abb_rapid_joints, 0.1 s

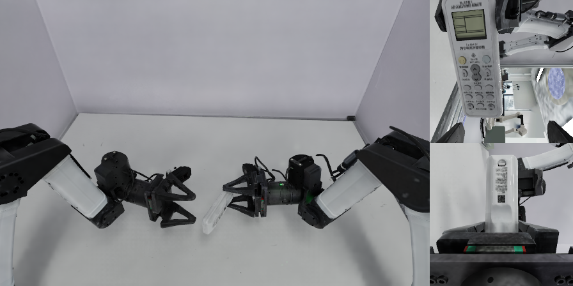R joints 35 118 44 64 -55 88, 280 -37 116, -1 100 -9, 11 9 99, 50. L joints -34 116 40 80 74 -94, 216 55 147, -33 -95 0, 1 -1 100, 76. Camera -165 1 671, 76 0 -66, 1 -100 2
T_ROB_R: MoveAbsJ [34.9,118.2,44.1,64.2,-55.1,87.7], vmax, fine, tool0;
T_ROB_R: g_MoveTo 49.9;
T_ROB_L: MoveAbsJ [-34.4,115.9,39.9,79.5,74.0,-93.7], vmax, fine, tool0;
T_ROB_L: g_MoveTo 75.7;

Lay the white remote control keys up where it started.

T_ROB_R: MoveAbsJ [34.5,117.2,45.1,72.2,-62.8,90.1], vmax, fine, tool0;
T_ROB_R: g_MoveTo 39.1;
T_ROB_L: g_MoveTo 76.4;
